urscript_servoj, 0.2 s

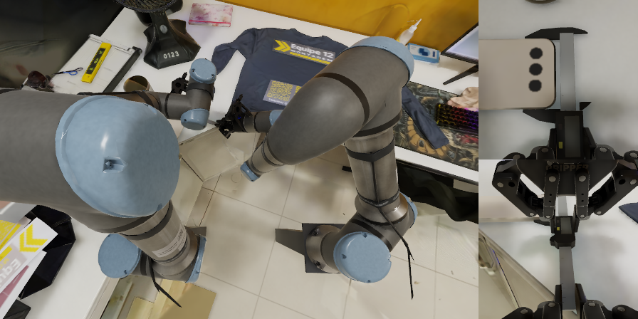R joints -46 -135 -125 41 111 -16, 480 104 11, 28 76 -58, 94 -34 0, 16. L joints -95 -111 -119 -35 107 -75, 516 204 18, 11 29 -95, 94 -34 0, 28. Camera 73 1 759, 31 1 -95, 2 -100 -1
servoj([-0.8074, -2.3486, -2.1762, 0.7082, 1.9408, -0.2853]) # right
rq_move(209) # right
servoj([-1.6643, -1.9439, -2.0808, -0.6106, 1.8732, -1.3076]) # left
rq_move(174) # left

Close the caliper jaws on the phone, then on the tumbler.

rq_move(255) # right
servoj([-1.6750, -1.9442, -2.0782, -0.6175, 1.8750, -1.3191]) # left
rq_move(255) # left
